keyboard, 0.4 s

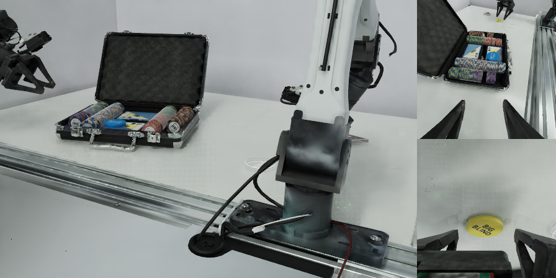R 209 289 828, -34 85 41, -78 0 -63, 71. L -390 205 983, 82 57 -5, -6 0 -100, 61. Camera 318, 0 32 95, 100 -1 0

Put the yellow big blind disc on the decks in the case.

R> a3 f13 w3
